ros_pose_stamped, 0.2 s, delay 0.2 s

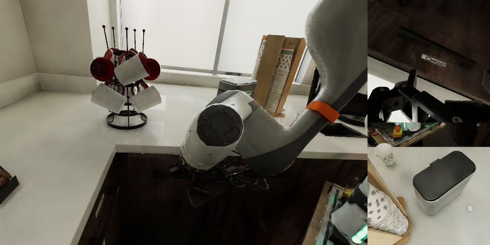R 456 304 12, 48 -39 -79, 32 91 -26, 88. Camera 167 660 394, 61 -67 -43, -70 -71 11
pose: {position: {x: 0.4562, y: 0.3038, z: 0.0118}, orientation: {x: 0.119, y: 0.937, z: -0.175, w: 0.276}}
gripper: {position: 0.0884}

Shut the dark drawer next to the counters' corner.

finished: true
